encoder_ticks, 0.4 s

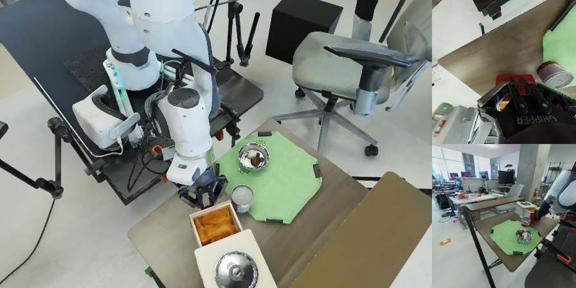R joints -3 36 -9 -142 -4 198 15, 510 -114 55, 33 -12 -94, 34 94 0, 24. Camera 760 -299 810, -43 37 -82, 65 76 0
2013,2462,1946,432,1999,4305,2224,24

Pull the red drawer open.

2013,2463,1946,434,1999,4305,2224,42
